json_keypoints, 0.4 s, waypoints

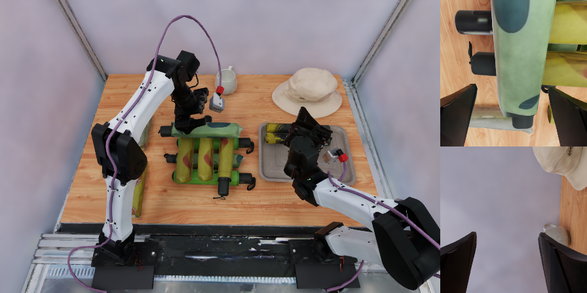R 360 -250 217, 90 -44 -8, -4 11 -99, 70. L 403 106 165, 4 -30 -95, -100 5 -5, 82. Camera -110 -2 859, 51 1 -86, -1 -100 -2
{"right": {"points": [252.7, -197.1, 226.5, 361.7, -254.6, 261.3, 358.5, -244.9, 172.3]}, "left": {"points": [398.2, 142.0, 279.3, 351.5, 108.1, 162.2, 453.6, 103.2, 167.7]}}

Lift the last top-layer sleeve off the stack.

{"right": {"points": [256.1, -194.5, 216.4, 365.5, -252.8, 249.1, 357.2, -248.9, 159.5]}, "left": {"points": [390.1, 143.3, 294.1, 343.3, 106.0, 178.1, 445.8, 99.6, 184.4]}}
